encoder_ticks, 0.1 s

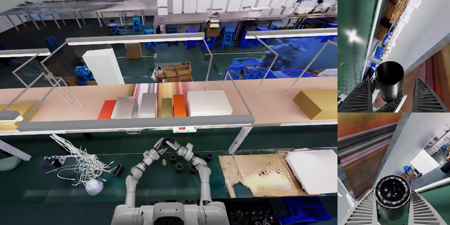R joints -74 0 8 -97 34 -36 52, 570 -2 233, 60 78 17, 64 -35 -68, 72. L joints 82 8 -6 -98 -137 44 22, 557 41 224, 72 -69 7, 28 38 88, 98. Camera -46 -21 1320, 66 1 -75, -2 -100 -3
1211,2048,2141,939,2434,1636,2639,72,2978,2136,1981,929,490,2553,2304,98

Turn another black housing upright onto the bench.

1211,2020,2171,908,2452,1599,2646,32,3023,2161,1950,903,453,2575,2315,99
